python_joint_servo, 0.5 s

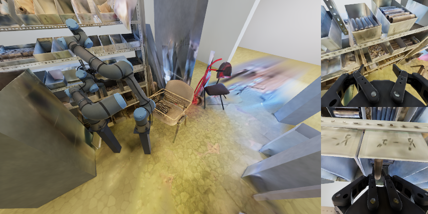R joints -25 -121 -33 -70 62 196, 577 393 802, 69 39 -61, -55 83 -9, 22. L joints -40 -37 -145 -48 63 28, 374 292 475, 71 15 -69, 21 -98 0, 88. Camera -583 -447 1065, 71 3 -70, 4 -100 0
right.servo_j([-0.435, -2.113, -0.577, -1.214, 1.087, 3.424])
right.gripper.move(0.022)
left.servo_j([-0.691, -0.648, -2.531, -0.835, 1.102, 0.490])
left.gripper.move(0.088)

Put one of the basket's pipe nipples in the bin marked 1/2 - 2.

right.servo_j([-0.434, -2.114, -0.576, -1.216, 1.083, 3.428])
right.gripper.move(0.035)
